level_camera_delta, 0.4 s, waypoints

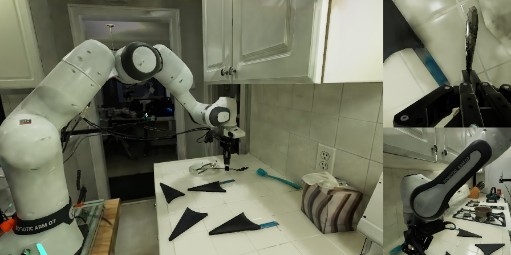R 157 411 865, 0 100 -1, 21 1 98, 7. Camera 462, -1 23 97, 100 4 0

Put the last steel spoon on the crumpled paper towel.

R424496614501426499493
